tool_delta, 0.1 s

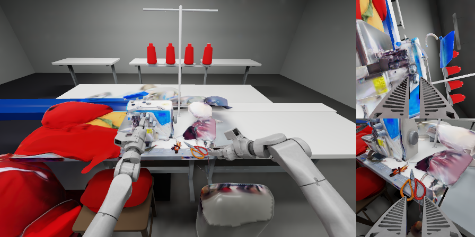R 194 568 560, -45 67 59, 80 0 60, 38. L -191 456 678, -2 0 100, 23 -97 0, 24. Base. Camera 651, 1 54 84, 100 -1 0

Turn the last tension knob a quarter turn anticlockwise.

R500500500500500500501 L508497500500501540499 B500500500
